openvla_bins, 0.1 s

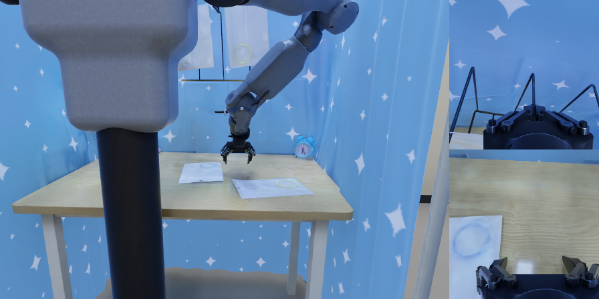R 50 55 1111, -3 65 76, 100 -1 4, 88. L -26 -568 1127, 32 57 75, 95 -22 -23, 5. Camera 339, 0 -97 -23

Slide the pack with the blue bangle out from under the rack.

115 127 139 126 129 128 255 128 128 128 128 128 128 0
